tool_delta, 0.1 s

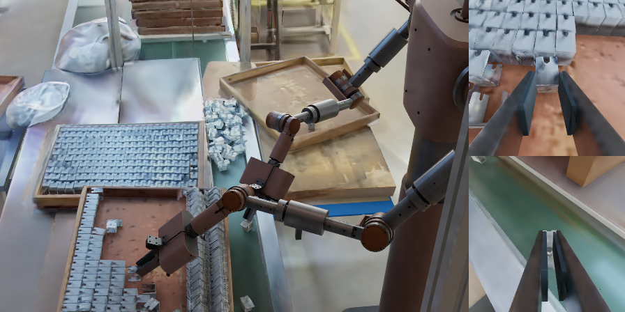R 41 1283 1466, -44 67 -60, -80 0 60, 5. L -222 1183 1162, -75 65 -8, -11 -1 99, 20. Camera 1312, 0 59 81, 100 0 0

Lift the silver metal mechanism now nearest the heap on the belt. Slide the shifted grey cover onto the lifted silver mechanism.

R517499479500500500495 L516500479500500501494
